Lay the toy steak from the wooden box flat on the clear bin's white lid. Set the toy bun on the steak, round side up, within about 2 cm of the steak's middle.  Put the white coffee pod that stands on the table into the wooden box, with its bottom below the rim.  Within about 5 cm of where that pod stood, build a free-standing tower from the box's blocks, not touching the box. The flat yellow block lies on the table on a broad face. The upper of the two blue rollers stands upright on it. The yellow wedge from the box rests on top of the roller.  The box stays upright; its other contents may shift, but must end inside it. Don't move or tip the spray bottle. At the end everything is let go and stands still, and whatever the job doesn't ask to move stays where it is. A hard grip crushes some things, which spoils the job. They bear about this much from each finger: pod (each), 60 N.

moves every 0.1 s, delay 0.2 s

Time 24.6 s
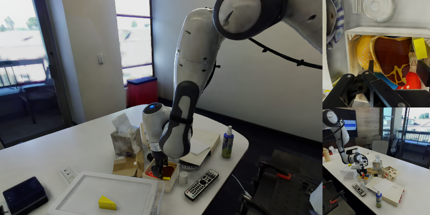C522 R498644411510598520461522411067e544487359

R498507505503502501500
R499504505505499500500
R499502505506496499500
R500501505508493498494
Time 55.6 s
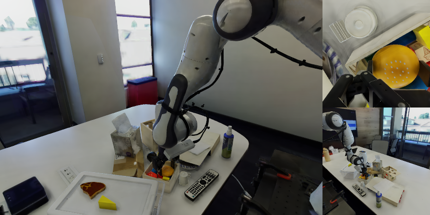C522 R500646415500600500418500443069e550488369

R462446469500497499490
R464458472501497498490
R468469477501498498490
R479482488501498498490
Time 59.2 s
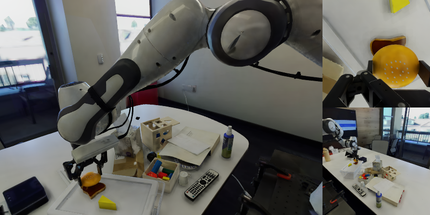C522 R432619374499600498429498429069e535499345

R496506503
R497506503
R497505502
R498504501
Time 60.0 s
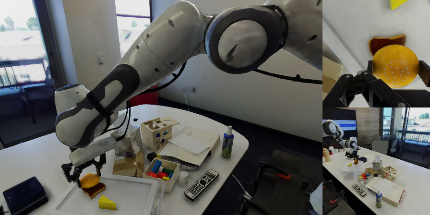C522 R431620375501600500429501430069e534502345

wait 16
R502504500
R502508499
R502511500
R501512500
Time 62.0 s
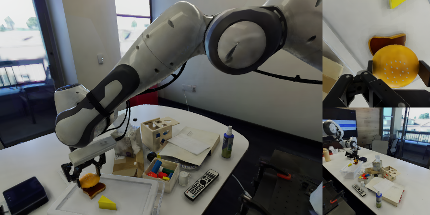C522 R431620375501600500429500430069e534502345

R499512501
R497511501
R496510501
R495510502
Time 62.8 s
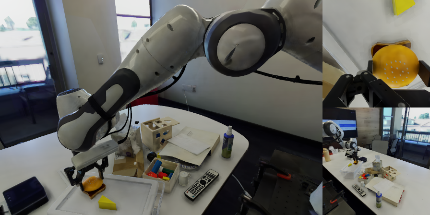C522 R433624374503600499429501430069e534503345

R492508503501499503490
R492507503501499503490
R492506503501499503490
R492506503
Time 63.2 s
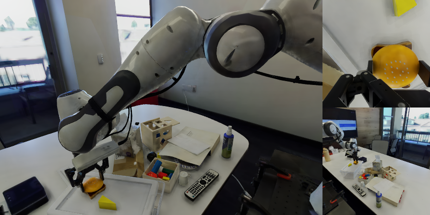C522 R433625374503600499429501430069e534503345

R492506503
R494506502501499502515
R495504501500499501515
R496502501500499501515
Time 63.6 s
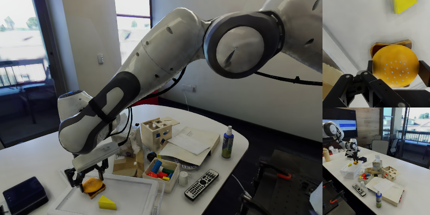C522 R432626374502600500429501430069e534504345

R497502501500500501509
R498501500
hold
hold
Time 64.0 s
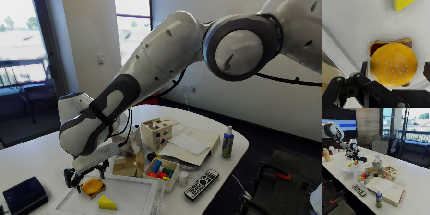C522 R432627375500600500429500429084e534505345

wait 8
R503492499
R506486498
R511465499
R517446499
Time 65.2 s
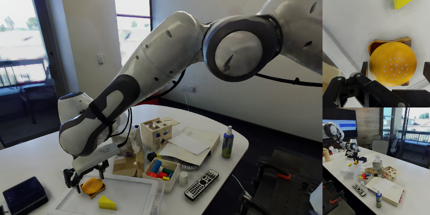C522 R431626375500600500429500429084e534504345

R532451505500497499487
R547463510500494498487
R558479515500491497490
R562493519500491498487
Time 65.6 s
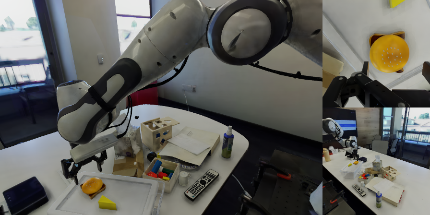C522 R432616376498600500430499429077e536497345

R562500519500490498488
R560502518500490499488
R558503516500490500484
R556502515500490500488
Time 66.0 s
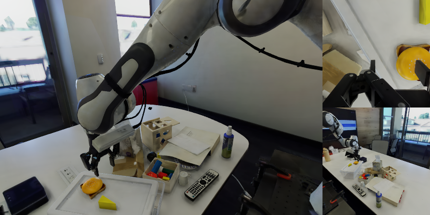C522 R446615382500600499436500423060e541486348

R555502514501489500488
R554504514501489500485
R553506514501489500490
R552507514501489500492
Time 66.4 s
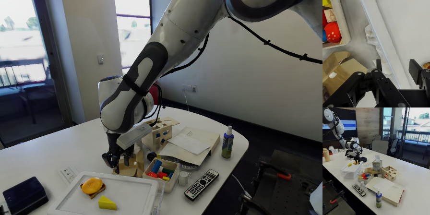C522 R460618388501600499443500418045e545481351

R551510515501489501500
R549511515501489501500
R548512514500489501500
R547513514500489500491
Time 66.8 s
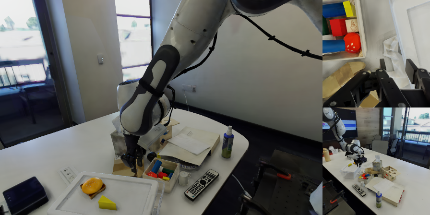C522 R473623393501600500451500413036e549478355

R546514514501489501491
R542513514501490501493
R532508509501492501500
R527507507501493501500
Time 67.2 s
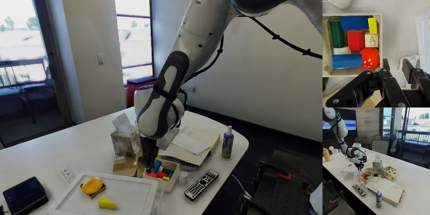C522 R486630398501600499459500409027e551477360

R522506506501493501500
R520506506501494501500
R519506506501494501500
R516505506501495501500
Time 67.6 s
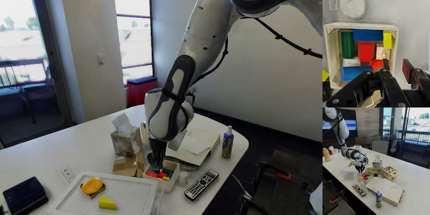C522 R493633401501600499463500407027e553477363

R514505505500496500500
R512505504500496500500
R510504503501496501500
R509504503501496501500
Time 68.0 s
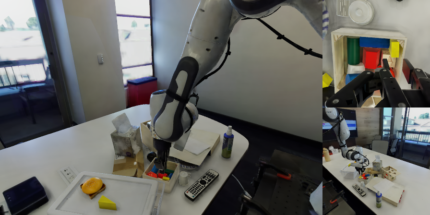C522 R498635403501600499467500406027e554478365

R508503502501497501500
R507503502501497501500
R506502502
R506502502
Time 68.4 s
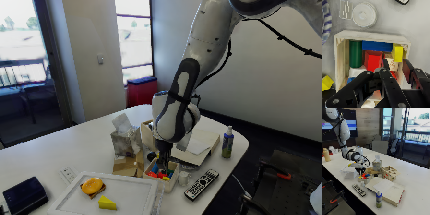C522 R499636403501600499468500405027e555478367

R506501502
R505501501
R504500501
R503500501
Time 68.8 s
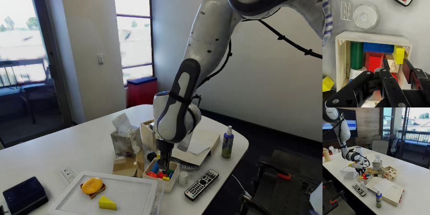C522 R500636404501600499469500405027e555478367

R503500501
R503500501
R503500501
R503500501
hold
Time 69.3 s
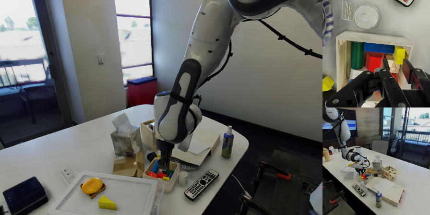C522 R501636404500600500470500405027e555478367

hold
hold
hold
hold
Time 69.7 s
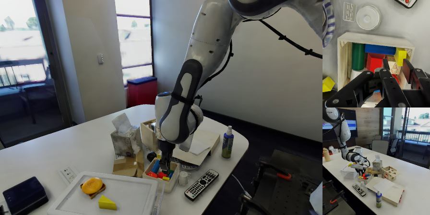C522 R501637404500600500470500404027e555478368

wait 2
R500503500
R500507500
R500510500
R500513500
R500514500
R499514500
R498512501
R497511502
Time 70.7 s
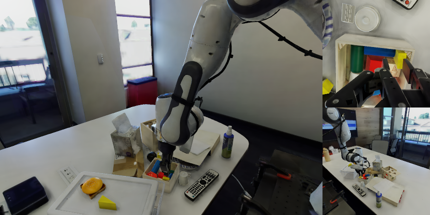C522 R502638403500600500470500404027e555479368

R496510502
R496510503
R495510503
R495509503
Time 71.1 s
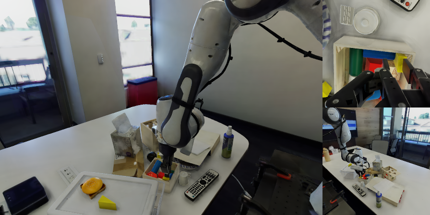C522 R502640403500600500470500404027e554480368

R495509503
R495508503
R495507503
R494507503
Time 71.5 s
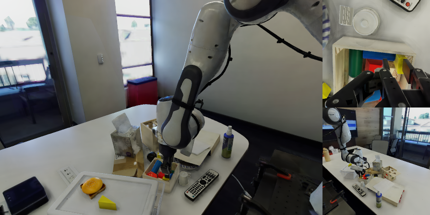C522 R503641403500600500470500404027e554481369

R494506504
R495506503
R497505502
R499503501
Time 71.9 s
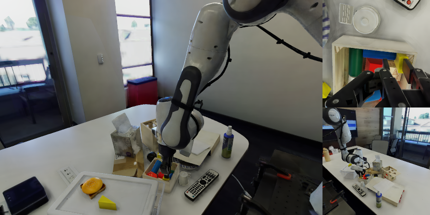C522 R502642403500600500471500404027e554482369

R501503500
R502503500
R502503500
R502502499
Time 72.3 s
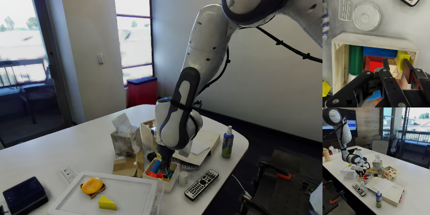C522 R501642404500600500471500404027e553482369

R503502503
R505503507
R507503510
R508503513
R510504514
R510504513
R508504509
R506503503
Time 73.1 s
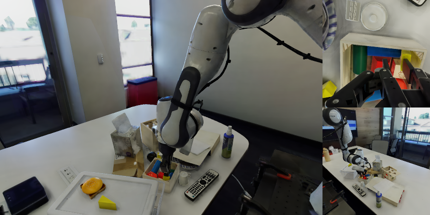C522 R502642407499600501470500405027e554483371

R504502499
R503501498
R502496497
R502492497
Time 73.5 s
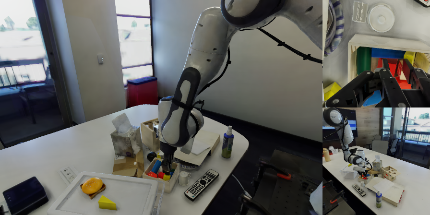C522 R503643410499600501470501405027e555484373

R502492495492499501500
R502491493486499503500
R502490492480499505500
R502490494477500506500
R500490496478501506500
R497491496480501506500
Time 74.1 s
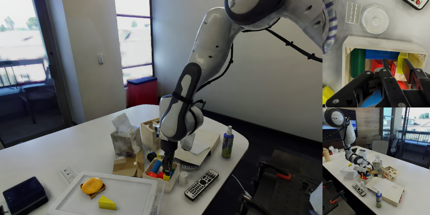C522 R504642408497599488471488405027e561484379

R495494495486500505500
R493495493490500504500
R493496492493500503500
R494495492495500502500
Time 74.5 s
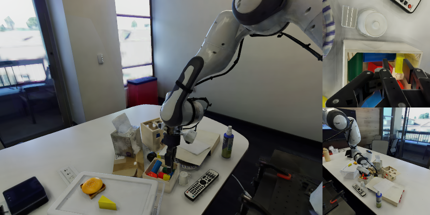C522 R505640408492596472472470409027e570486389

R496494494496500501500
R498494496496500501500
R498494497497501501500
R499494498
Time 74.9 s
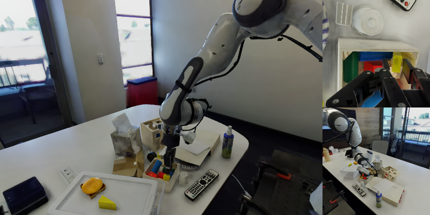C522 R503641407490594468473467410027e571487390

R500496499
R501497499
R501497499
R501497499
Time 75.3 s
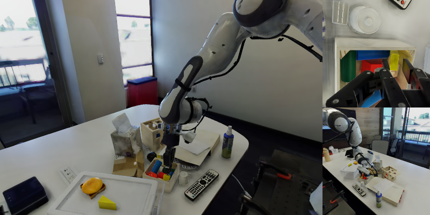C522 R503640406489593466472464411027e572487391

R501498500
R502498500
R502498500
R502498500
R502499500
R502499499
R502500499
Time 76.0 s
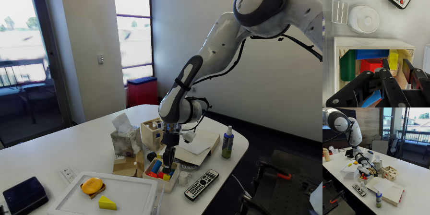C522 R502639406489593466472464411027e572487390

R502500499
R502500499
hold
hold
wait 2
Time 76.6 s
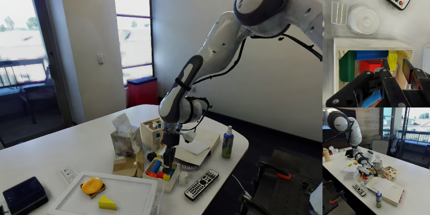C522 R503639406489593466473464411027e572487390

hold
R499502501498501500500
R497504500497502501500
R495506500495503502500
R493507500494503503500
R491511498495502503500
R490514497496501503500
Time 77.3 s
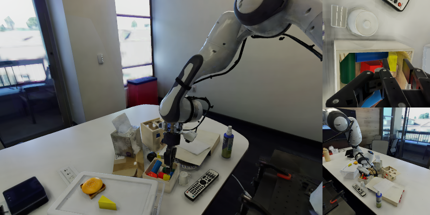C522 R504639406489593464470463412027e573487391

R489514497497500502500
R488514497498500502500
R487514498
R488514499
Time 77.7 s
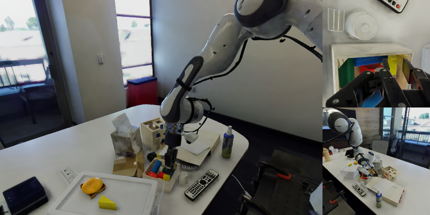C522 R504641405488592462470460413027e573488392

R488514499
R488514500
R487514500
R487513501
